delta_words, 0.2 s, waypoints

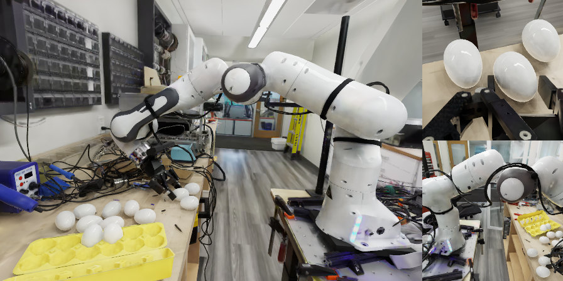R -106 359 709, 73 64 -26, -33 -1 -94, 54. Camera 383, 1 21 98, 100 -5 0

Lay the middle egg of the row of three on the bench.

R up 2 away 1 tipaway 0 open 6
